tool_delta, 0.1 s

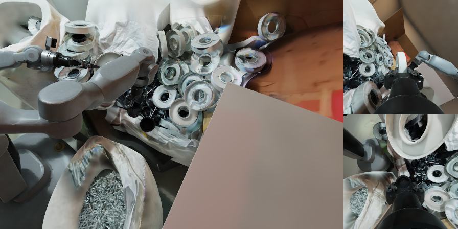R -176 927 504, -22 97 -10, 64 22 74, 73. L -327 812 645, 98 6 -17, -5 -82 -58, 34. Camera 1119, 0 89 45, 100 0 0

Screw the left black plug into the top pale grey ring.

R515494440482508462459 L500500500500500500466
